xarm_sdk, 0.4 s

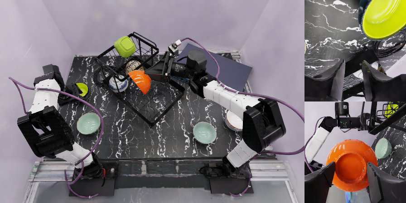R 332 50 310, 28 96 -4, 34 -14 -93, 52. L 340 408 131, 30 9 -95, 87 38 31, 29. Camera -126 25 850, 51 2 -86, 0 -100 -2
right.set_servo_cartesian([332.4, 49.7, 309.9, -92.4, -21.1, -15.3])
right.set_gripper_position(489)
left.set_servo_cartesian([340.2, 407.8, 130.8, 162.2, 2.2, 113.1])
left.set_gripper_position(272)

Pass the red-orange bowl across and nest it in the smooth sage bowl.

right.set_servo_cartesian([292.9, 26.0, 296.8, -88.2, -9.0, -12.2])
right.set_gripper_position(390)
left.set_servo_cartesian([329.1, 349.0, 177.0, 151.9, 3.1, 100.2])
left.set_gripper_position(279)
